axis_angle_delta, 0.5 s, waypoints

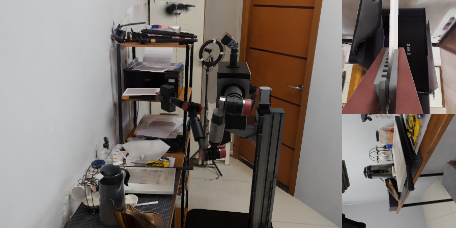R 115 -196 120, 80 57 -17, -14 -10 -98, 70. L 430 -102 439, 67 -74 -1, 2 0 100, 1. Camera 84 1768 1005, 13 -93 -34, -99 -14 0

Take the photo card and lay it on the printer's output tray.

right position: 0.0 0.0 0.0; rotation: -0.51 0.59 0.63 0.3
left position: 0.0 -7.3 -0.7; rotation: 0.20 -0.46 -0.86 2.7; gripper: 0.0
